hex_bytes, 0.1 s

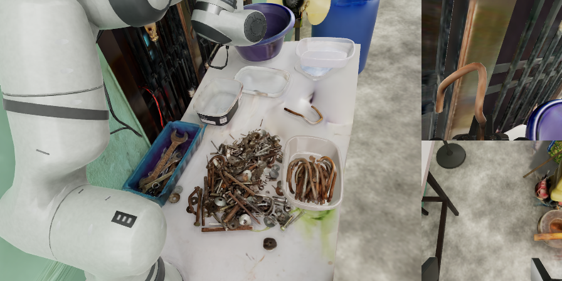R 496 305 311, 18 88 45, 95 -3 -32, 88. L -92 482 963, -41 38 83, 80 -30 52, 8. Camera 702, -12 72 68, 99 16 0

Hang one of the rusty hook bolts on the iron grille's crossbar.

80080080080080080000081B7E18097EC80780CFFF
